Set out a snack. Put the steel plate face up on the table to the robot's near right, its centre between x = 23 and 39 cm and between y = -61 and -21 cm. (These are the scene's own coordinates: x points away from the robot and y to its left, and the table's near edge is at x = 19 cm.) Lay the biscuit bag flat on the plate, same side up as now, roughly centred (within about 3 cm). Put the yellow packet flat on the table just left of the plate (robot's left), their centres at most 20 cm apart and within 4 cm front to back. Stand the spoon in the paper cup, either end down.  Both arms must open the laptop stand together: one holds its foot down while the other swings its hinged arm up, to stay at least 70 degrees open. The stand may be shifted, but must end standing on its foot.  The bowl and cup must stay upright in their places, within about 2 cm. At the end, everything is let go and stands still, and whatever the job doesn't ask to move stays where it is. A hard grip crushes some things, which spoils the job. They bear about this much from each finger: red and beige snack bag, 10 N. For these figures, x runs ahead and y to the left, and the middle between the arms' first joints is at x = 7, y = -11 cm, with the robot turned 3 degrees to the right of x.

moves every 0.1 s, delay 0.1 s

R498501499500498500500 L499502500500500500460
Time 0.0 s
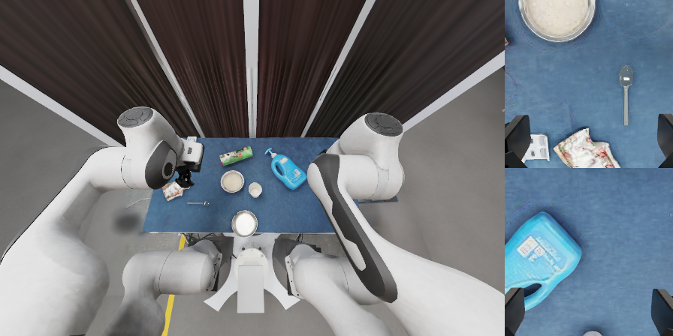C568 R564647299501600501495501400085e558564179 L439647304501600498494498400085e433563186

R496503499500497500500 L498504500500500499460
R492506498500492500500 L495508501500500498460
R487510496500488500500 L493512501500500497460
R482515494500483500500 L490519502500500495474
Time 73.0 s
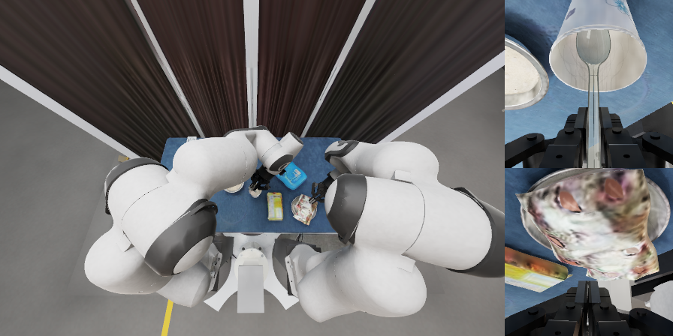C568 R571700284444568453565501424001e557565254 L497692300450579465557500418008e459568259

L496511500
L496508500
L496506500
L496505500
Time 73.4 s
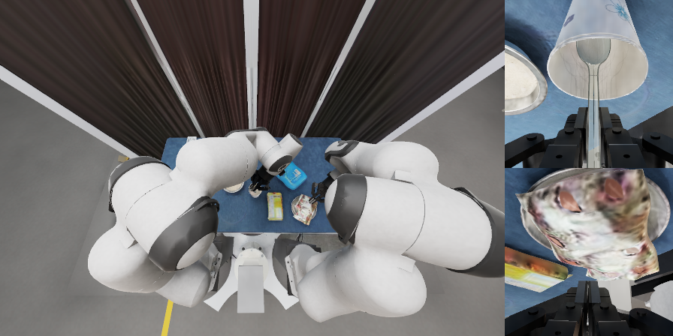C568 R571700284444568453565501424001e557565254 L497693300450579464557500418008e459569260

L496505500
L497504500
L499502500
hold
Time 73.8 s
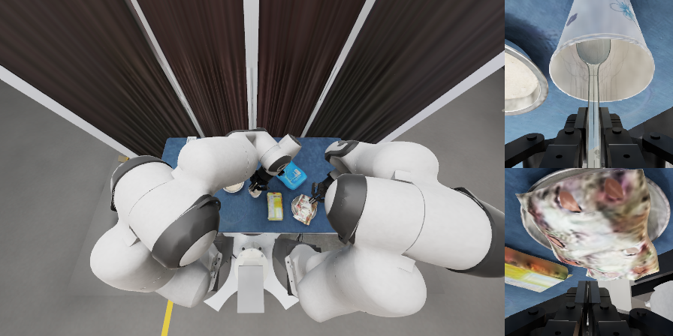C568 R571700284444568453565501424001e557565254 L496695300449578464558500418008e460569260

hold
L501498501
L501498501
L501498501
L501498501
L501498501
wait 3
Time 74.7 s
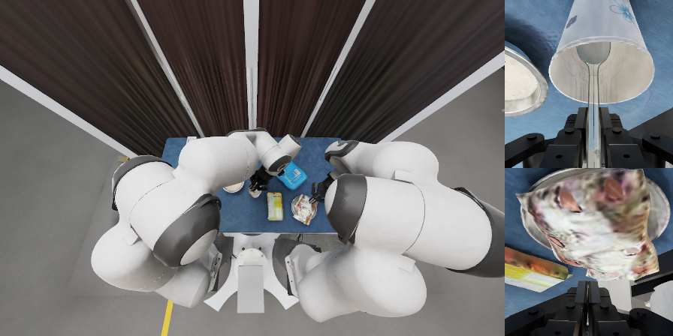C568 R571700284444568453565501424001e557565254 L496695300449578464558500418008e460569261

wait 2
L499499499499501500528
L499499499499501500528
L499499499499501500528
L499499499499500500515
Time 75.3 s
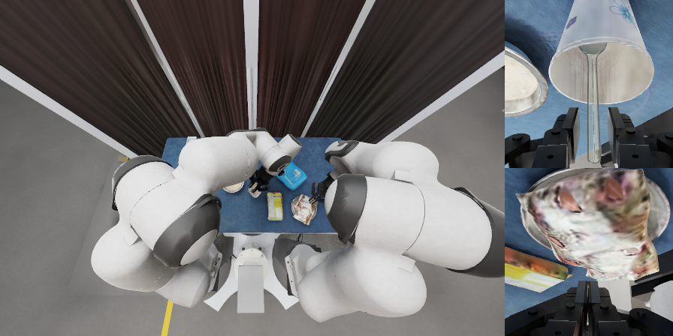C568 R571700284444568453565501424001e557565254 L496695300449578464558499418027e460569261

hold
hold
hold
hold
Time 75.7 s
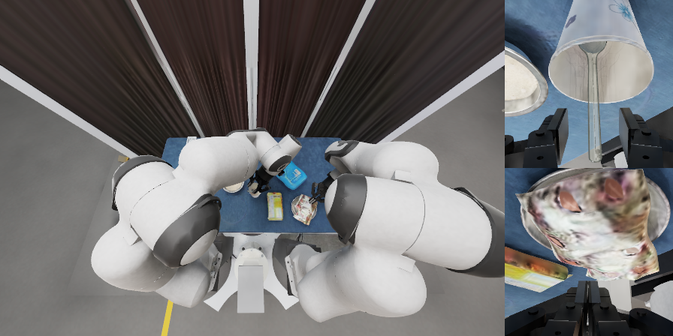C568 R571700284444568453565501424001e557565254 L496695300449578464557499418036e460569261

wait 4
L502497502
L504495503
L506489506
L509484509
L508479514502498499500
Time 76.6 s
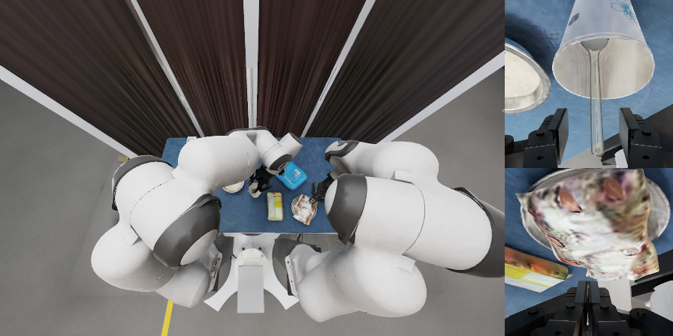C568 R571700284444568453565501424001e557565254 L496693301449578463557499418036e460569261

L507476519503497498500
R500498503501499500499 L500475524504495498500
R499497505 L493474528505494497500
R497493511503497500499 L484477531506492496500
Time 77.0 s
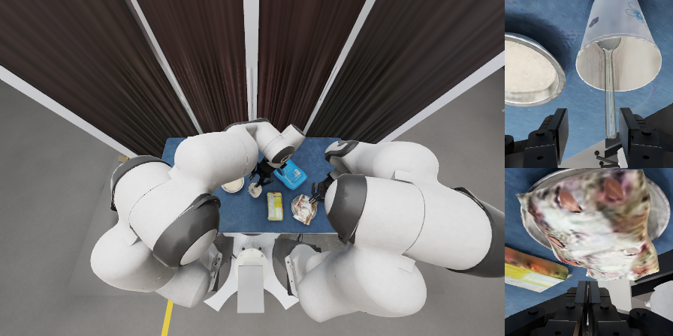C568 R571700284444568453565501424001e557565254 L498687308450579465559501419036e459569261

R495489516505496500499 L478480533507491495500
R492485523507494500499 L473486533507491495536
R488481527509493500499 L472491533508490494536
R482477529511491500499 L472498533509491494534
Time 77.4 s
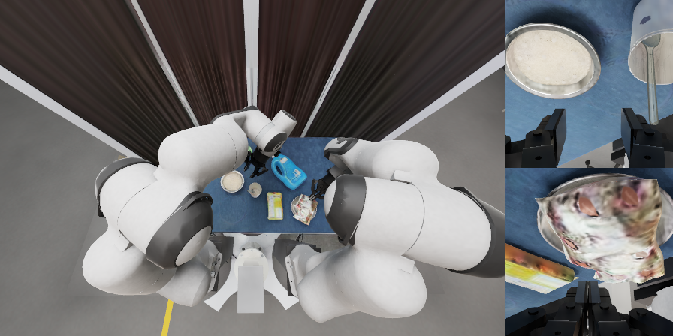C568 R571698289446570454567503426001e557564253 L491681318455582465566504425045e456567260

R477475529513490500499 L472502533509491494521
R471476525514490499499 L471505532509491494508
R466478522514491498499 L470507532510491494500
R460481515514491498499 L469507531510491494500
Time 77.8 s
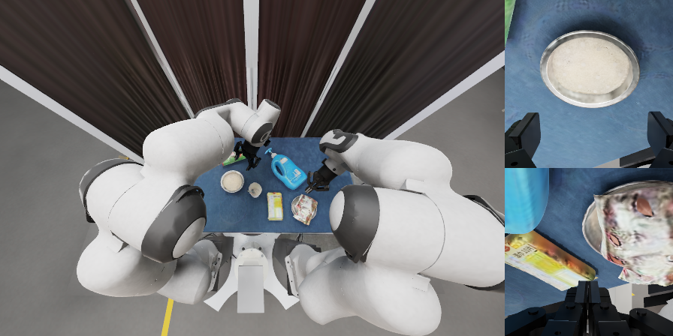C568 R565693298450575457574511434001e558562248 L482681329462587468573507432072e452567260

R455485509514492498499 L469507531510492494500
R450488503514492498499 L468507530510492494500
R448489500513493498499 L468508530510492494500
R448489499513493498499 L469508530509491494500
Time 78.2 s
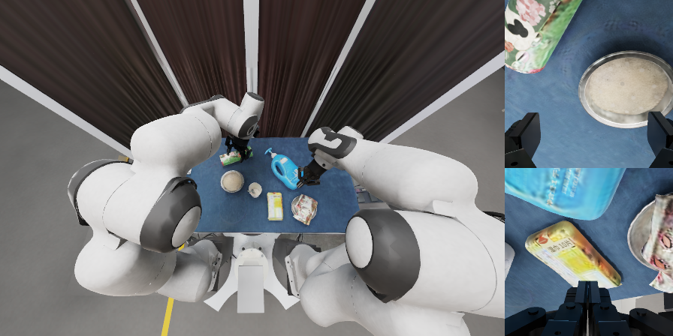C568 R553689303455580461580518443001e561559240 L473682340469591472579509439072e449567262

R449488499514493498499 L469509530509491494500
R450488500514493498499 L469510529509491494500
R451488500514493499499 L470511529509491494500
R451488501514493499499 L470514527509491494500
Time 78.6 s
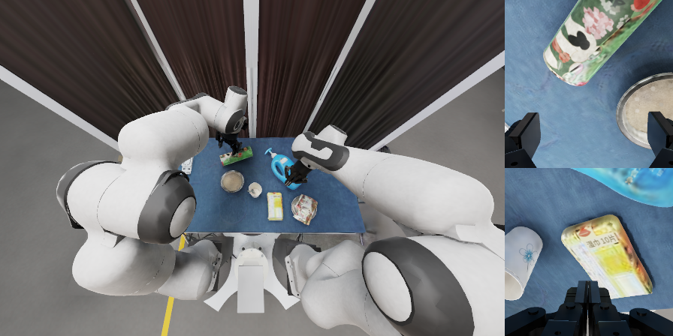C568 R538687305459585467586523454001e563557233 L462683350474594478584511447072e446567263

R452489502514493499499 L469516525509490493500
R452490503514493499499 L467518522508490493500
R451490505514493499499 L465519519508490493500
R451491507514494499499 L463519518508490493500
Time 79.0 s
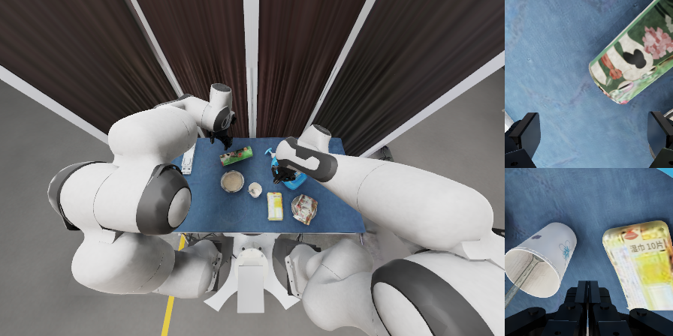C568 R524685307463589474590527467001e564556230 L450685358479596484589512456072e443567264

R451492509514494500499 L463519518509490493500
R451492511514495500499 L463518517509491493500
R451493513513495501499 L463518517509491493500
R451494515513495501499 L463517517509491493500
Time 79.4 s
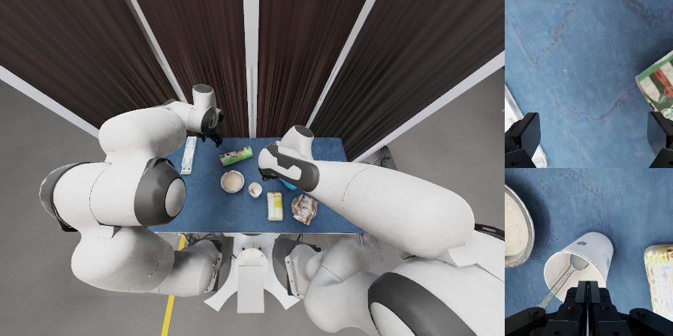C568 R510684310467593482593530480001e561556229 L437688364485598490593511465072e439568266

R451496518513494500499 L463517518509490493500
R451499520513493499499 L463517519510490493500
R451502522513493499499 L462518519510490494500e481508511
R450506521513492499499 L462518520510490494500e480509511
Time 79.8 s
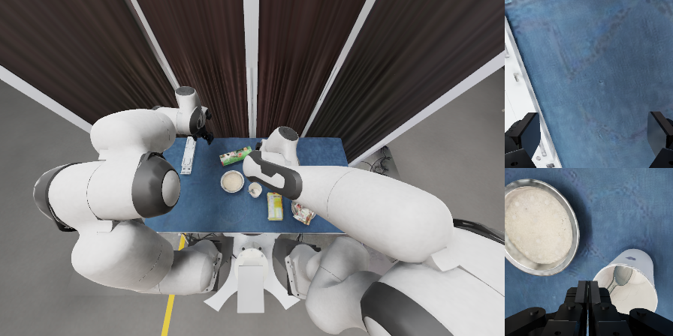C568 R497681313467594491594532490001e557556230 L425691369490599496596509474072e435569268

R450508520514492499499 L462518520509490494500
R450511518514492499499 L463517521509490493500
R449512517514492499499 L463516523510490493500
R449513515513491499499 L464515525510491494500
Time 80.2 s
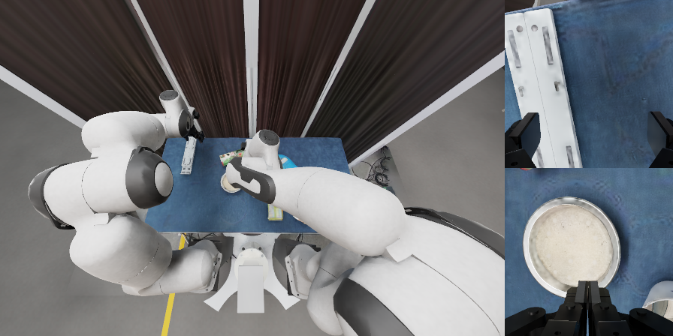C568 R483683317469595500595531503001e549558233 L411694373494600503598506484072e430571271

R449513514513491500499 L465515526510491494500
R449513514514492500499 L470514524509492494500
R448513514514492500499 L474513522508493495500
R448513513514492500499 L481511519506494496500
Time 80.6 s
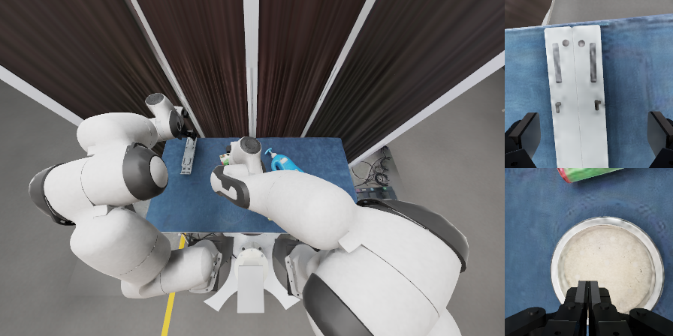C568 R469687319470595508594529516001e539561236 L400697378498599510600503492072e425574273

R447512513514492500499 L487509517505495496500
R447512513514492501499 L495507514505497497500
R447512514514491501499 L500506512504498497500
R447512514514491500499 L502505509504498498500
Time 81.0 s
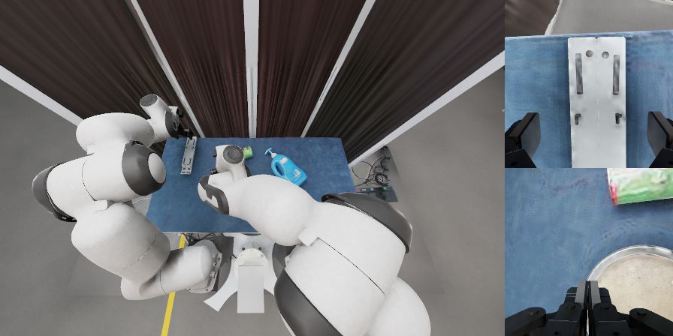C568 R455691320470594517593525528001e529565239 L395698380499599513600501495072e423576275

R447511514514491500499 L502505508503498498500
R446511514514491500499 L501505508503498498500
R446510513515491500499 L501505507503498498500
R445510513515491501499 L501505506502499499500
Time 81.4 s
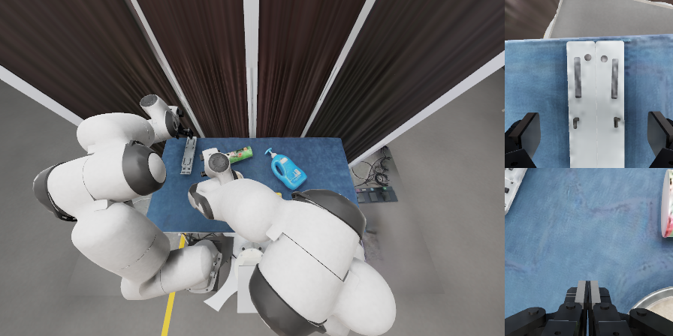C568 R442695322469592525590520540001e519571241 L396699381500599514600501496072e423576276

R445510513515491501499 L500504504
R445510513514492501499 L500502503
R444509513514492501499
R444508514514493501499
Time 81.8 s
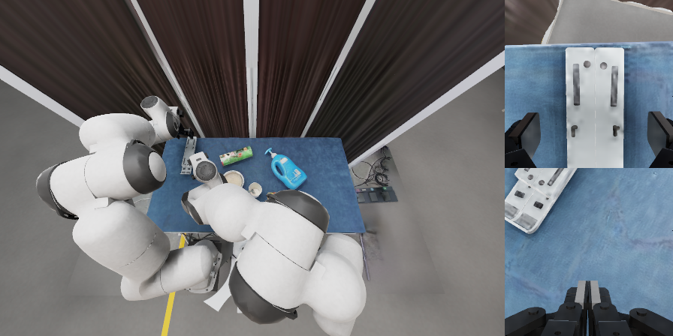C568 R428699324467589532585513551001e509578242 L396700383500599515600500497072e422577277

R446507513514493502499
R457504512511496502499
R462503511510497503499 L500499498
R468501510509498503499 L500499498
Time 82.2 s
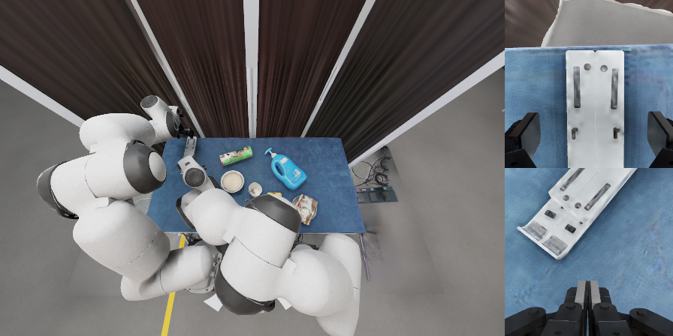C568 R415703326465585538580506560001e501586241 L396700383500599516600500497072e422578277

R470498510508498503499 L500499498
R475497508507499503499 L500499498
R477496506506499503499 L500499498
R479496506506499503499 L500499498
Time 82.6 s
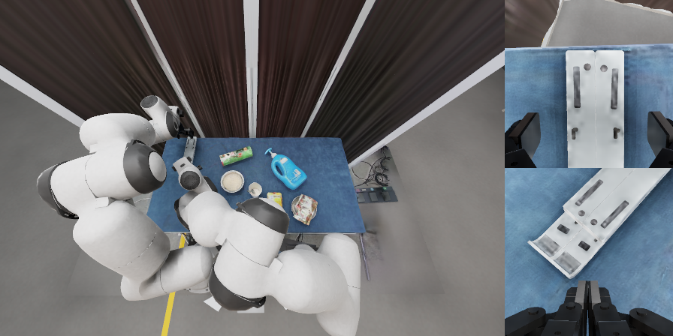C568 R409705327464583542578502563001e497592240 L396700383500599516600500497072e422578277

R480496505505500503499 L500499498
R481496505505500504499 L500499498
R483495505504500504499 L500499498
R483495504504500504499 L500499498
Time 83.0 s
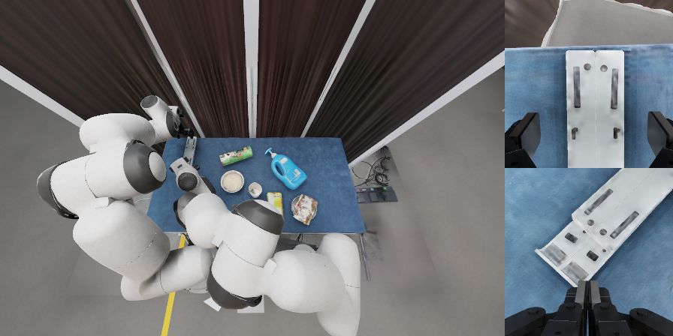C568 R406706328463582543576500565001e495594240 L396700383500599516600500497072e422578277

R483495504504500504499 L500499498
R485494504504501504499 L500499498
R487494503503501504499 L500499498
R489494503503502503499 L500499498
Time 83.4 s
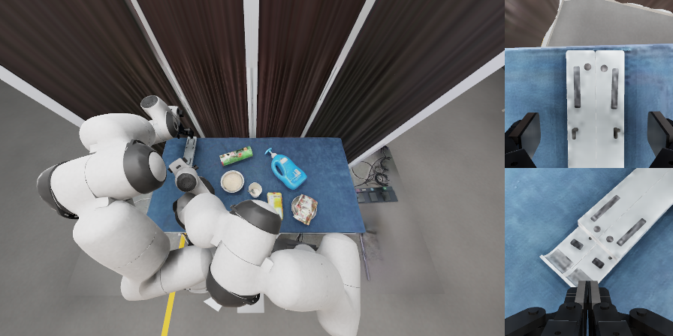C568 R404706328462581544575499566001e494596240 L396700383500599516600500497072e422578277

R490493503502502504499 L500499498
R491493503502502504499 L501499498
R491493502502502504499 L501499498
R493494502502502503499 L501499498
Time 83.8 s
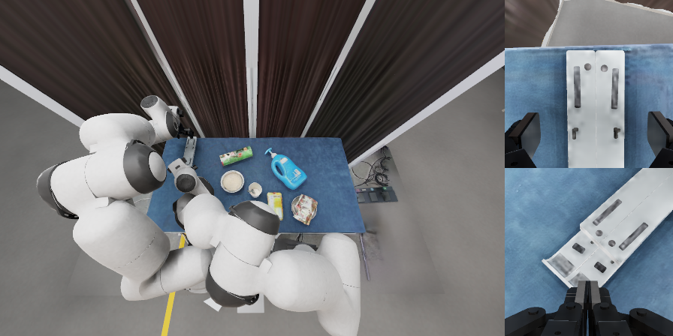C568 R403706329461581545575499566001e493597240 L395700383500599516600500497072e422578277

R495497501 L501499498
R498499501 L501499498
hold
hold
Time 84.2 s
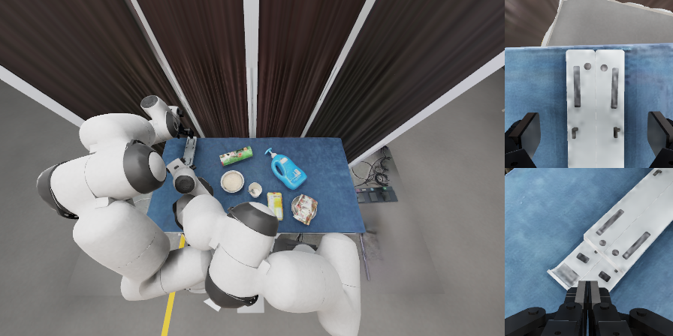C568 R401705329460579547576500565001e492597239 L396700383500599515600500497072e422578277

hold
hold
hold
hold
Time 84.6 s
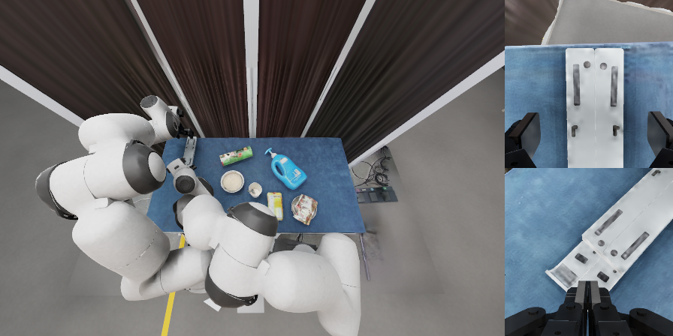C568 R401705329460579547576500565001e492598239 L396699382501599515600500497072e422577276

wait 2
R498501501 L500504501
R495502504 L500507502501500500500
R490506509 L500515504
R485510514 L500523506502500499500
R483516518 L500532510503500500500
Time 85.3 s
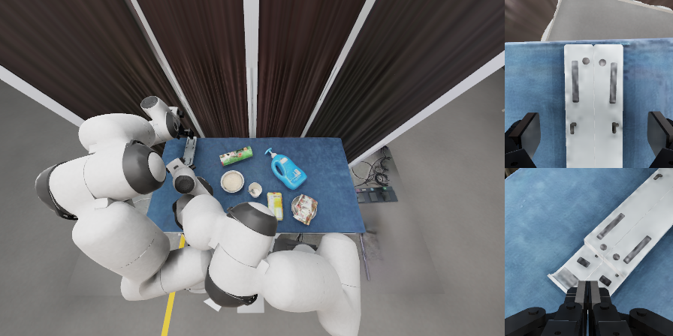C568 R400705330460578547576500565001e492599239 L396700381501599515600500497072e422577277

R482520521 L500540513504500500500
R486517517 L499535514504500499500
R489518513 L499535514503500499500
R492518508 L498531515503500499500
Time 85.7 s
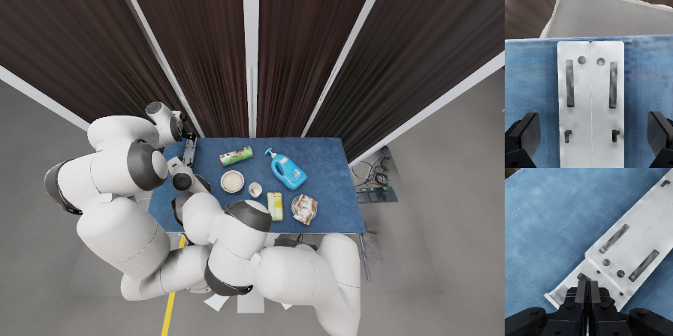C568 R396709334460578548576499565001e490605242 L397708381501599515600500496072e421580279

R494514505 L497524516503500500500
R496514503 L497522518503500500500
R497513503 L497521518503500499500
R498512502 L497519518503500499500
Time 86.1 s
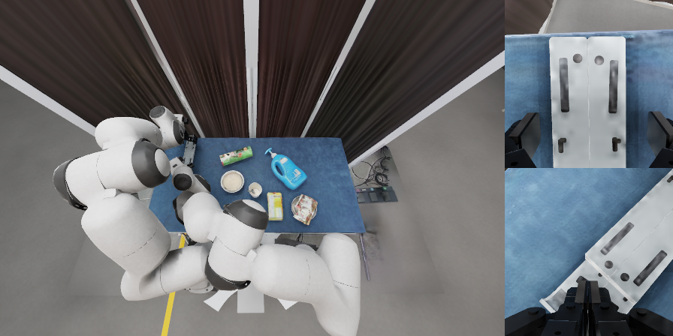C568 R395713335461578548576498565001e488609243 L397713381501599515600500496072e421583282

R498512502 L497519518503499499500
R498511502 L496518518504499500500
R498510502 L496516517504499500500
R498509502 L496515517503499500500
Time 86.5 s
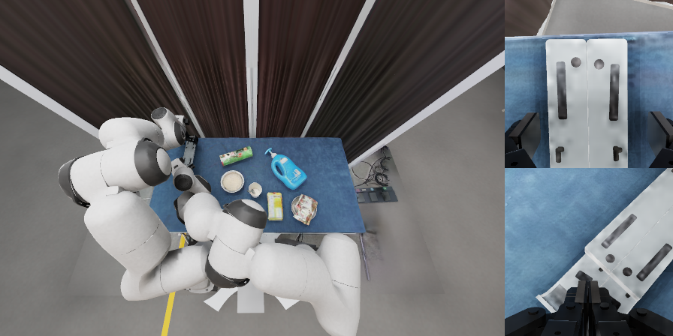C568 R395716335461579548576498565001e488611243 L397716382501599515600500496072e421585283

R498508502 L497514516
R498507502 L497512516
R498506502 L497511516
R498505502 L497510515
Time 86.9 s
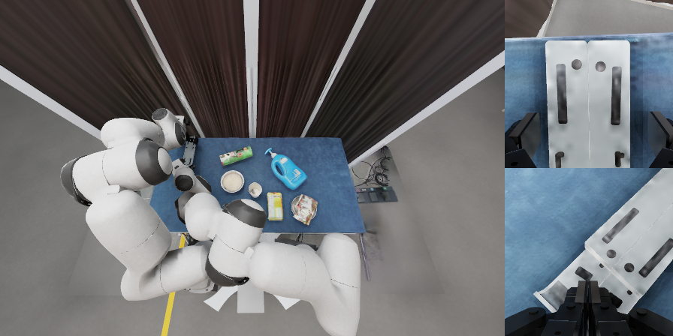C568 R395718335461579548576498565001e487612244 L397717382501599516600500496072e420586284

R498505502 L497510515
R498505502 L498509513
R498505502 L499508510
R498505502 L499505505
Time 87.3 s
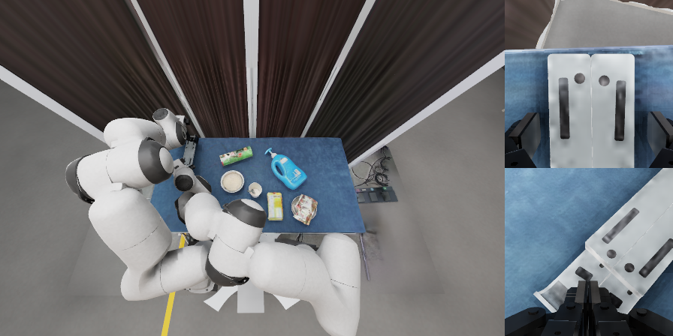C568 R395718335461579548576498565001e487613244 L396719385501599517600500496072e420588285

R499505502 L499501502
R499504501 L499497499
R500504501 L500496498
R501504500 L501496498
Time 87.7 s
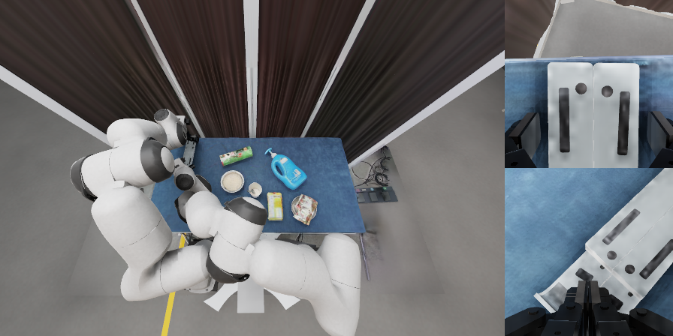C568 R394718336460579547576500564001e488613245 L396721387501598518600500497072e419590287

R501504499 L501496497
R502504499 L502496497
R502504499 L501497497
R502504499 L501497497
R502504499 L501497497
R502504499 L501497496
R502504499 L501498496
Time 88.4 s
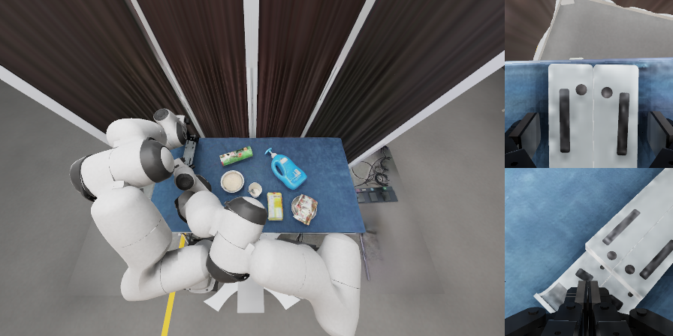C568 R394718336460579547576500564001e488613245 L396720387501598518600500497072e419589287

R502504499 L501499495
R502504499 L501500495
R502504499 L501500496
R502504499 L500500498
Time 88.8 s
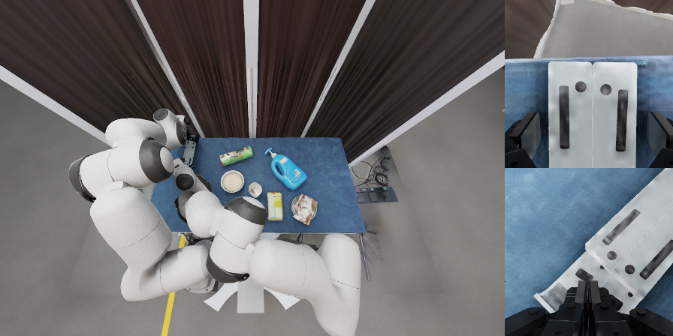C568 R394718336460579547576500564001e488613245 L396719386501598518600500497072e419589286

R502504499
R502504499
R502504499
R502504499 L500500500500500500473
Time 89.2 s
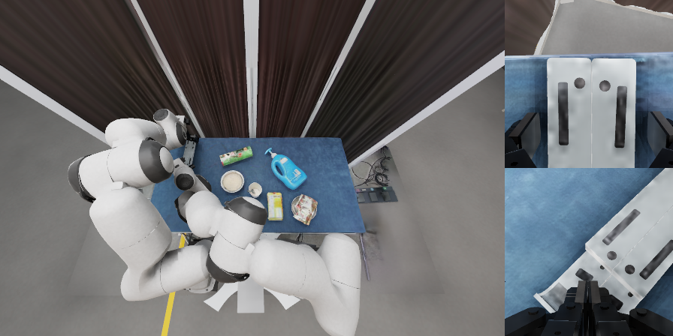C568 R394718336460579547576500564001e488613245 L396719386501598518600500497072e419589286

R502504499 L500500500500500500473
R502504499 L500500500500500500476
R502504499 L500501500500500500490
R502504499 L500501500500500500489
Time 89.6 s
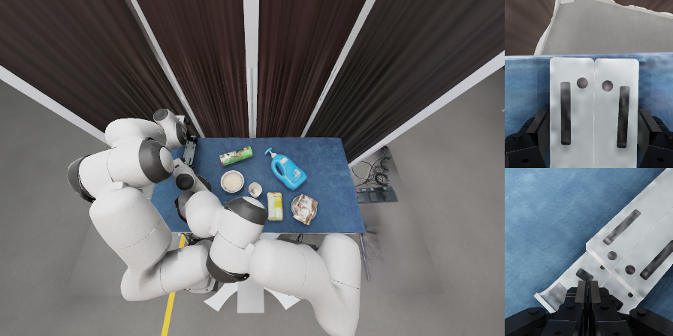C568 R394718336460579547576500564001e488613245 L396719386501598518600500497056e419588286

R502504499 L500501500500500500489
R502504499
R502504499
R502504499
R502504499
R502504499 L500498500
R502504499 L500495500
R502504499 L500489499501501500490
R502504499 L499482498
R502504499 L499472496502501499490
R502504499 L499463494502502499490
R502505499 L498455491503501499490
R502505499 L499452487503501499490
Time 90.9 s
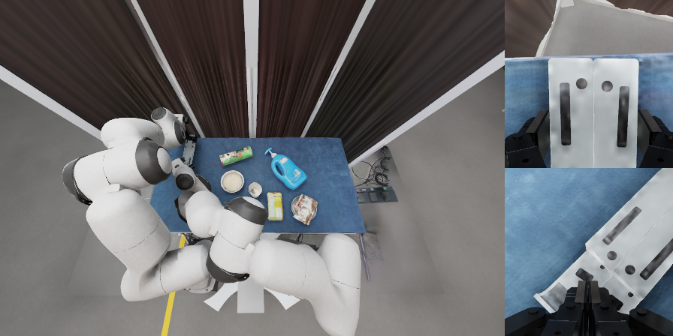C568 R394718336460578547576500564001e488613245 L396715386501598520600500496056e420586284

R502505499 L500451483
R503505499 L501451479503501499490
R503505499 L501454475
R503505498 L500455471502501499490
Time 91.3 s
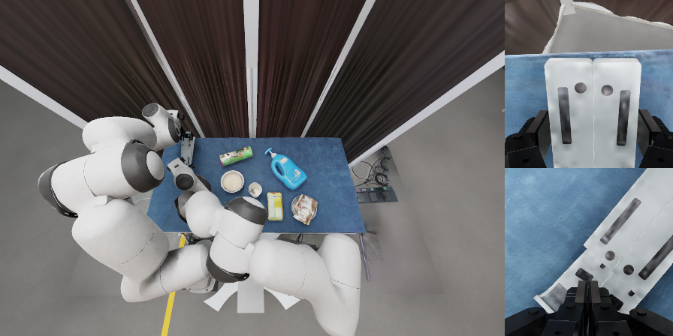C568 R394718336460578547576500565001e488613245 L395703383501597523600500495056e420578276

R504506498 L499458467502500499490
R504506498 L499460464502500499490
R504506498 L498463460
R504506499 L498466457502501500490
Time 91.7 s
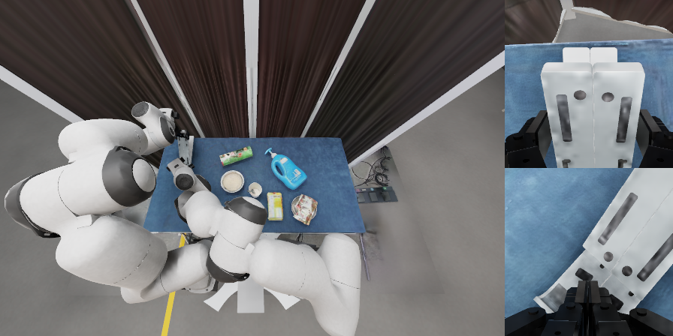C568 R393717336459578547576500565001e488613245 L394692377502597526600499495056e422570267

R504506499 L498470454502501500490
R505506499 L498473452
R505506499 L498478452502500500490
R505506499 L498483455
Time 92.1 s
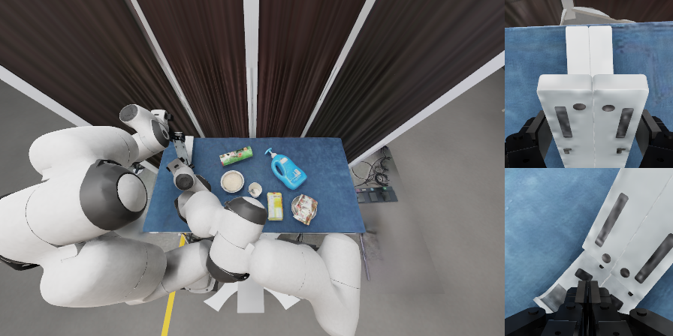C568 R393717336459578547576500565001e488613245 L393684367503596529600499495056e424564257

R505506499 L498488460502501500490
R506506500 L499493468
R506506500 L499495472
R505506500 L499496477
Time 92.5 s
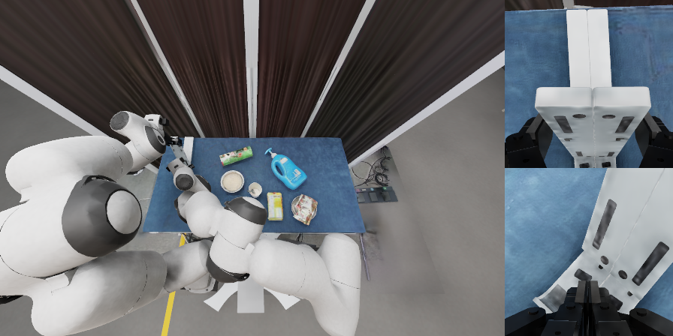C568 R393718336459578547576500565001e488613245 L393680358503595531600498495056e426560248

R505506500 L499496480
R505505500 L499496481
R505505500 L499496482501500501490
R505505500 L499496482
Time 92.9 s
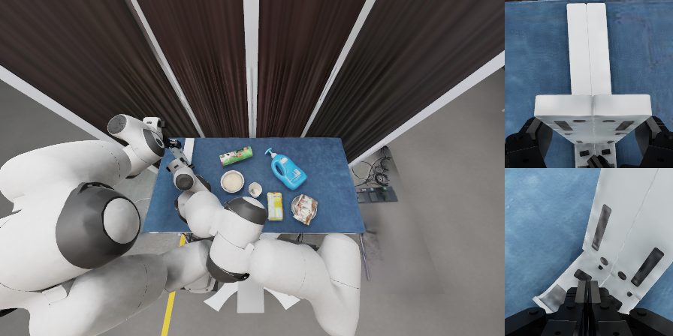C568 R393718336459578547576500565001e488613245 L393680355503595531600498495056e427559245

R505505500 L498497482
R505505500 L498497484
R505505500 L498498487
R505505500 L498498491
